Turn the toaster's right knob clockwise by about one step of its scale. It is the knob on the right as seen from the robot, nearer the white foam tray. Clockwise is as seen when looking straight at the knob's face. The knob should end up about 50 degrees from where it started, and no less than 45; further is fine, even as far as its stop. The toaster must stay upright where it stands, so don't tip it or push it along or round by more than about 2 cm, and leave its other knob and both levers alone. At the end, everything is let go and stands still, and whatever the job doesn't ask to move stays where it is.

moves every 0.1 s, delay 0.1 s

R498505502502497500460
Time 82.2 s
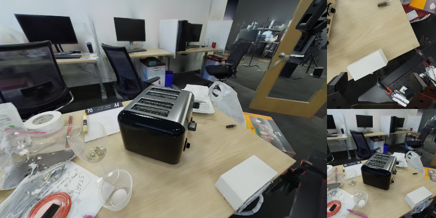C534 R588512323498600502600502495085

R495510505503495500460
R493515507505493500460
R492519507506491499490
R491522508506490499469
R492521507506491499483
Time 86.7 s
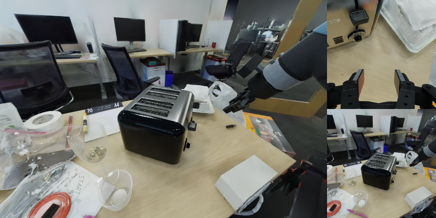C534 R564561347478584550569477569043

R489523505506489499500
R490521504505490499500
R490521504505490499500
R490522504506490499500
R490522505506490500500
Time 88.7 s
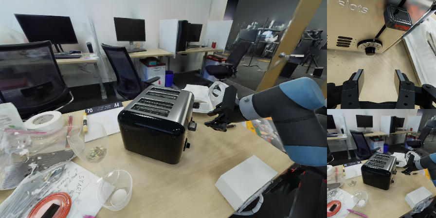C534 R552582354460572557540457581043

R495509502503496499500
R496509502502496499500
R496508502502497500500
R496508501502497500500
R496507501502497500500
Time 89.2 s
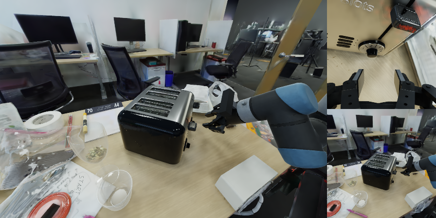C534 R550585355458570557536455582043

R497506500501497500500
R498506500
R498505500501498500500
R498505500
R498505501501498500500
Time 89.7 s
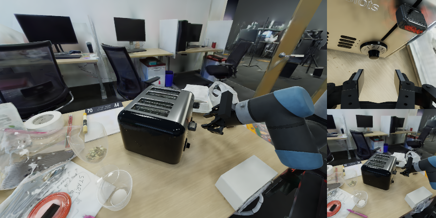C534 R549586356456569557534453582043

R498505501
R498505500
R498505500501498499500
R499505500
R498505500501498499500
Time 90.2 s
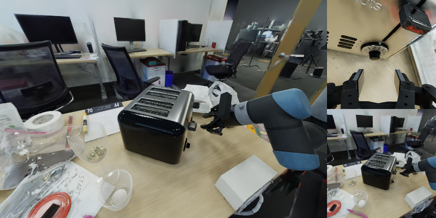C534 R549587356455568558533452582043

R498505500
R498504500
R498503499
R499503499
R499502498
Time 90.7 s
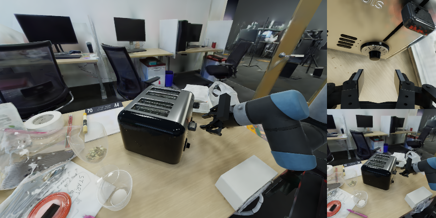C534 R548588357455568558531451582043

R499502498
R499502498
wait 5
R498503502500499500500
R496507505
R493510507
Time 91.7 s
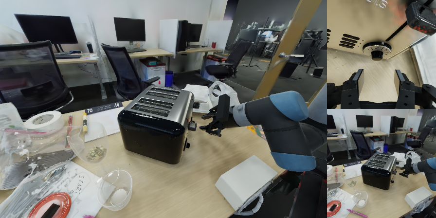C534 R548589356455568557531452582043

R491512508
R490513509
R489513509
R487512510501499500500
R486511510
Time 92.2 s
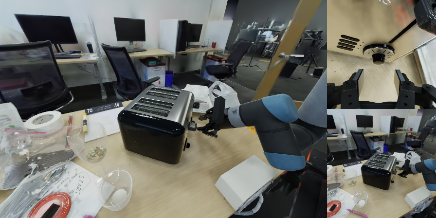C534 R545592358454568557530452582043

R486508509
R487506508
R489504506
R491503505
R493502503
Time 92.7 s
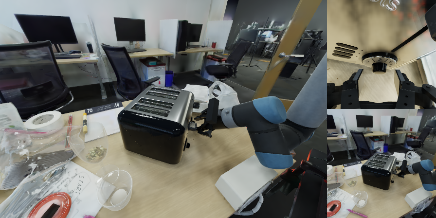C534 R541595361454568557529451582043

R495502503
R497502502
R498501501
R499501501499500500460
R500501501499500500460
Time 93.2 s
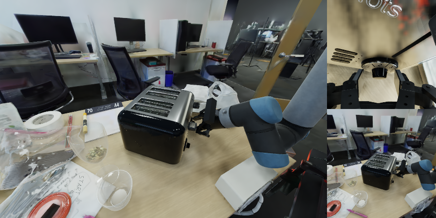C534 R540595361454568557529451582043

R500501501499500500460
hold
R500499501500500501469
R502498500500500501480
R502497500500500501479
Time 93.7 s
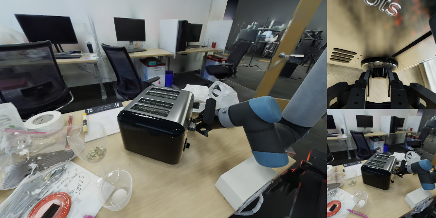C534 R540595361454568556529452583021

R502497500500500500479
R502497500
R502497500
R502497500
R501497500
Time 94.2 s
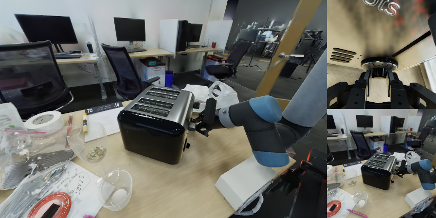C534 R540595361454569556529452583021

R502497500499500501490
R502497500498500501490
R502497500495500503490
R501497500492500503490
R501497500489500505490
R501497500486500505490
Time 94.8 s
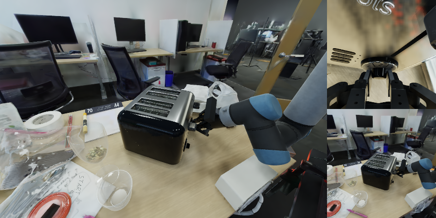C534 R540595361452570553529456585021

R501497500483500506490
R501497500481501507490
R501497500480501507490
R501497500479501508490
R501497500479501508490
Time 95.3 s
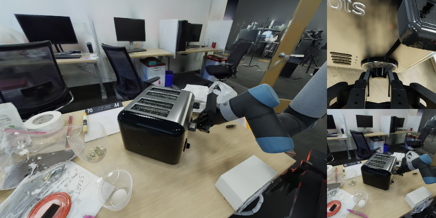C534 R540596361448575540532474591021

R501497500479500508490
R501497500479500508490
R501497500478500508490
R501496500478500508490
R501496500478501508490
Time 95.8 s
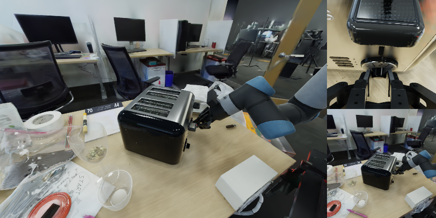C534 R540596360442578522533498594021

R501496500478501508490
R501496501479501508490
R501496501479501508490
R501496501479500508490
R501496501479500508490
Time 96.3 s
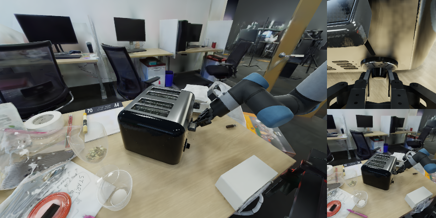C534 R539596359435576504533523592021

R501496501479500508490
R501496502480500507490
R501496502481501507490
R501497502484501506490
R501497502487501505490
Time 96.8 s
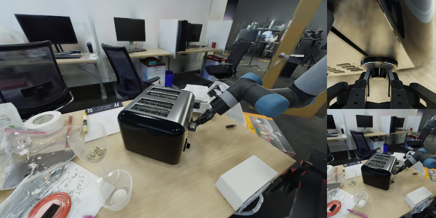C534 R539595359430570488530545584021

R501498503491501504522
R501498503495500503522
R501498503498500502522
R501499503499500501522
R501499503500500501518
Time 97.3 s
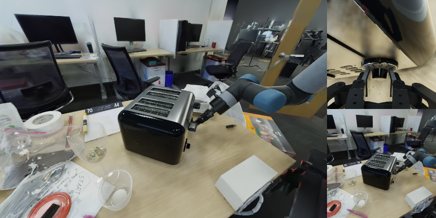C534 R539595359427566481528554580032

R501499502
hold
hold
hold
hold
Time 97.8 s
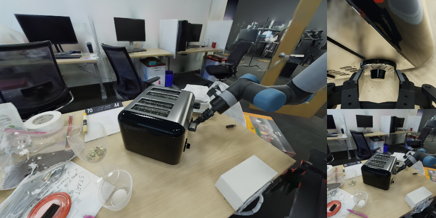C534 R540594360427565481528554580042

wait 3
R506494501
R513487503
R524473506
R534460509
R537452510
R538448510
R528459507
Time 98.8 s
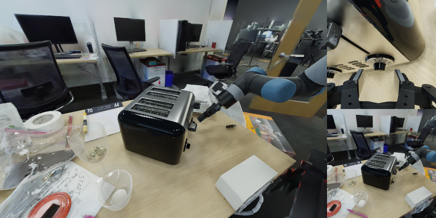C534 R547587361427565481528554579042

R519471504
R511482503
R506490502
R503494502
R502496502
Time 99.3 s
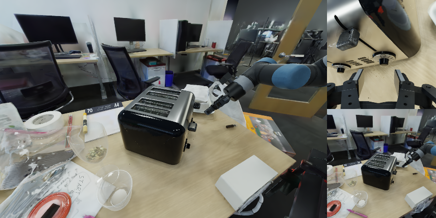C534 R552579362427565481528554579042

R501497502
R500498502
hold
hold
hold
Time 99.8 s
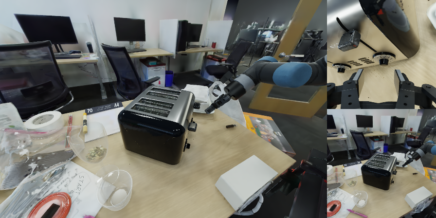C534 R553578363427565481528554580042

hold
hold
hold
hold
hold
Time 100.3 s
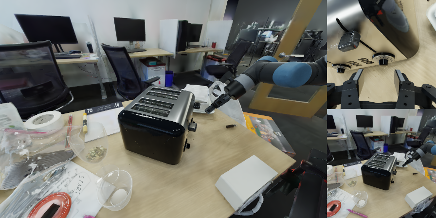C534 R553578363427565482528554580042

hold
hold
hold
hold
hold
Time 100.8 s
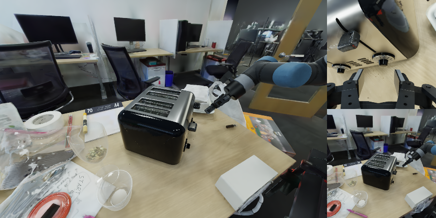C534 R553578363427565482528554580042

done
